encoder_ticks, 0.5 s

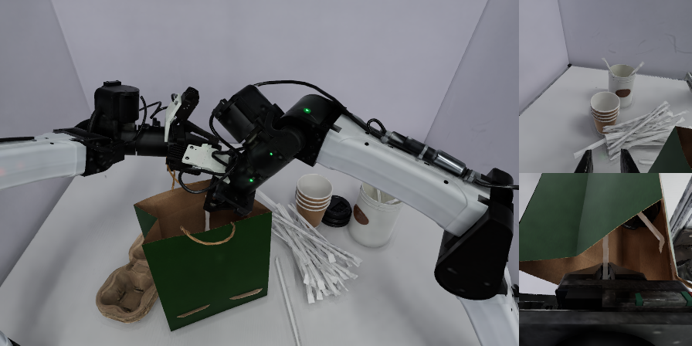R joints 59 126 136 -63 -12 -22, 248 94 253, 10 60 -79, -99 10 -6, 5. L joints -22 95 70 7 52 15, 375 102 289, 23 -95 -21, -97 -24 0, 22. Camera -149 14 676, 75 -1 -66, 2 -100 3
2723,3484,3591,1328,1913,1802,5,1798,3133,2841,2125,2643,2216,22

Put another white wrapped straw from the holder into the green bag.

2724,3491,3615,1311,1916,1802,24,1798,3133,2841,2125,2643,2216,22
